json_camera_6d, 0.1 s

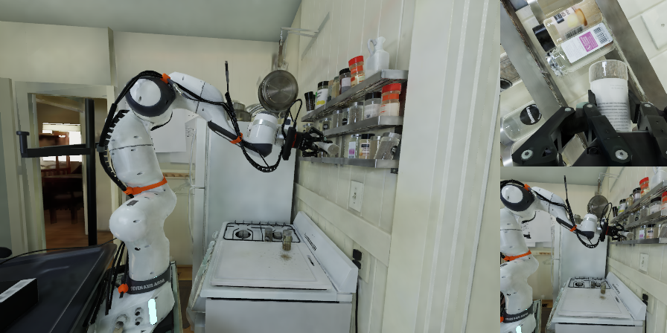R 328 -85 701, 95 24 -18, -10 83 54, 36. Camera 506, 5 -100 -8
{"arm": {"position": [0.328, -0.085, 0.701], "rotation": [-0.281, 0.499, -0.820, -0.104, 0.833, 0.543], "gripper": 0.036}}

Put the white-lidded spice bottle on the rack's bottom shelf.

{"arm": {"position": [0.362, -0.079, 0.709], "rotation": [-0.301, 0.520, -0.799, -0.122, 0.810, 0.573], "gripper": 0.000}}
